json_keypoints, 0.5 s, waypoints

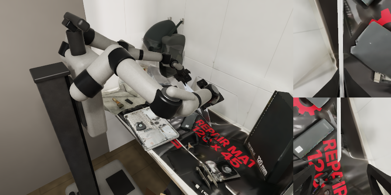R 540 -283 220, 48 44 -76, 88 -31 37, 75. L 644 -20 176, 32 -24 -92, -87 31 -38, 4. Camera -199 -740 802, 48 67 -56, 81 -58 0
{"right": {"points": [483.2, -335.6, 312.0, 498.8, -268.6, 202.9, 581.9, -297.7, 238.0]}, "left": {"points": [605.6, 9.5, 285.6, 633.1, -15.8, 170.9, 654.4, -23.2, 180.2]}}

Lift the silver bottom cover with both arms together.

{"right": {"points": [508.3, -309.2, 271.3, 522.4, -241.4, 162.5, 606.0, -270.0, 196.7]}, "left": {"points": [605.6, 9.5, 285.6, 635.1, -16.4, 171.7, 652.5, -22.5, 179.4]}}
